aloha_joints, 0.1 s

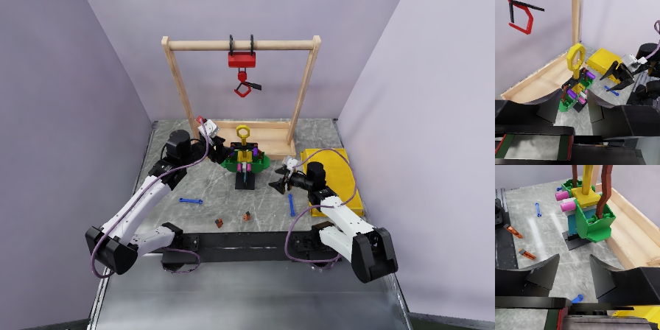R joints 15 56 22 13 -44 -18, 245 -123 164, 45 85 -26, 89 -46 6, 66. L joints -29 62 59 -8 24 1, 290 75 346, 61 -78 -16, -78 -62 4, 57. Camera -184 0 968, 53 -1 -85, -1 -100 0
[-0.502, 1.083, 1.038, -0.138, 0.419, 0.020, 0.66, 0.254, 0.977, 0.376, 0.225, -0.776, -0.319, 0.76]

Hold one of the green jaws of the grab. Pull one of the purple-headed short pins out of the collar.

[-0.830, 1.063, 1.160, -0.304, -0.264, -0.146, 0.58, 0.094, 1.304, 0.697, -0.088, -1.095, -0.664, 0.88]
